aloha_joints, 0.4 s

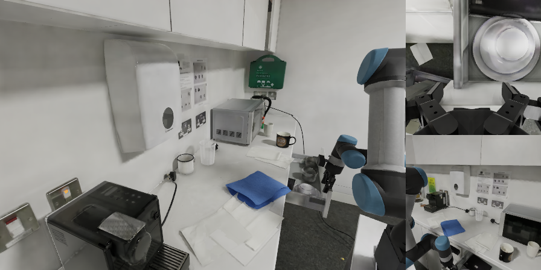R joints -264 -60 135 -166 -80 -84, 222 -392 -77, 17 1 -99, 0 -100 -1, 85. Camera 412 699 576, 41 -84 -35, -90 -44 -2
[-4.599, -1.043, 2.360, -2.902, -1.398, -1.458, 1.00]

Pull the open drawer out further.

[-4.615, -1.053, 2.368, -2.906, -1.399, -1.473, 1.00]
